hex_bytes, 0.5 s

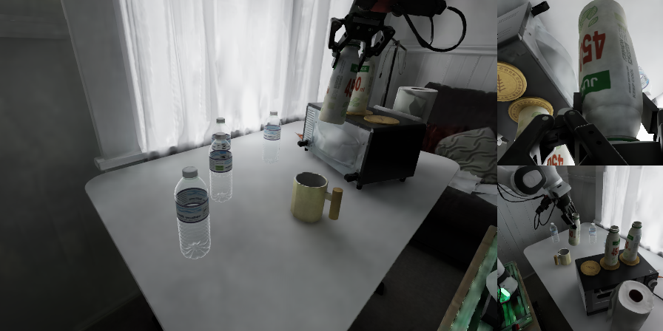R 243 35 646, -7 93 37, -99 -10 8, 56. Camera 399, 1 44 90, 100 -3 0

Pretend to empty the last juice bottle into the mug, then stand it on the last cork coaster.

61D5B17557F1742724D14
